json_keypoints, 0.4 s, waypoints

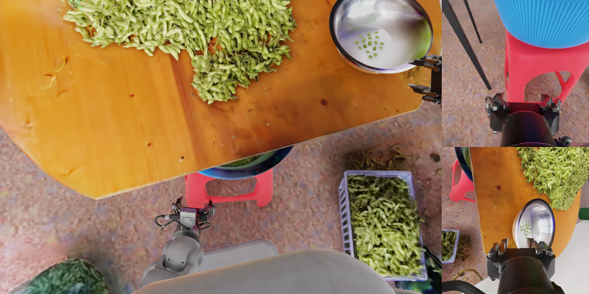R 448 -534 881, 62 3 -78, 79 -1 62, 46. L 375 1 401, 63 -19 -75, -29 -96 0, 88. Camera 112 -25 1634, 32 -7 -94, -21 -98 0
{"right": {"points": [373.4, -537.9, 974.9, 421.6, -533.3, 860.2, 473.8, -534.2, 901.3]}, "left": {"points": [299.0, 24.6, 490.8, 359.0, -50.2, 400.8, 390.2, 53.0, 400.4]}}

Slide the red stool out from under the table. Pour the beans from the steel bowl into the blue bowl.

{"right": {"points": [374.1, -539.7, 973.6, 422.3, -538.1, 858.9, 473.9, -537.4, 899.3]}, "left": {"points": [305.5, 12.6, 482.5, 363.9, -61.2, 390.7, 395.2, 42.0, 390.8]}}
